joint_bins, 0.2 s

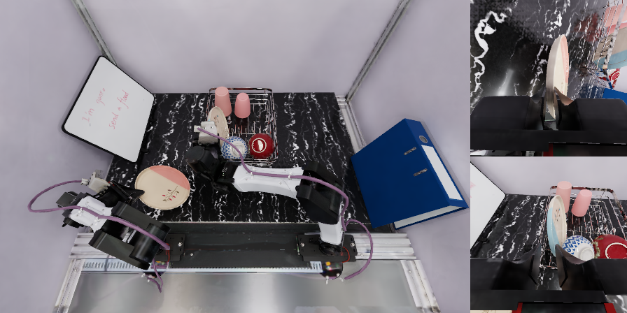R joints 67 114 83 9 59 19, 324 117 210, 98 12 -18, 12 -99 -2, 29. L joints 66 61 31 -49 52 18, 169 380 99, 77 -21 -61, 36 -64 68, 12. Camera -121 11 854, 51 1 -86, 0 -100 -1

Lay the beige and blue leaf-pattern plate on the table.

128 128 127 130 126 127 83 129 133 125 133 129 131 0
